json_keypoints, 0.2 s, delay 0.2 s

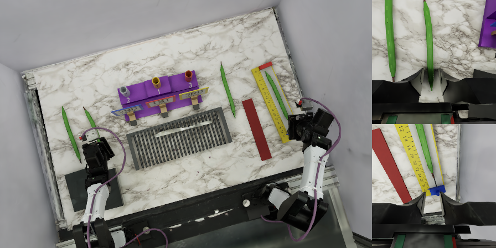R 237 -478 80, 42 -9 -90, -14 -99 3, 42. L 384 309 19, 71 8 -70, 12 -99 1, 41. Camera 236 -21 1342, 11 -3 -99, -27 -96 0
{"right": {"points": [186.5, -467.3, 188.2, 241.6, -447.6, 79.0, 233.1, -508.8, 81.1]}, "left": {"points": [298.6, 299.0, 102.8, 387.2, 278.9, 18.8, 379.8, 338.9, 18.4]}}

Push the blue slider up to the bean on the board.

{"right": {"points": [158.4, -463.2, 167.4, 225.9, -460.4, 63.4, 206.3, -519.4, 67.8]}, "left": {"points": [298.7, 298.9, 102.8, 387.4, 278.2, 18.8, 379.8, 339.5, 18.4]}}
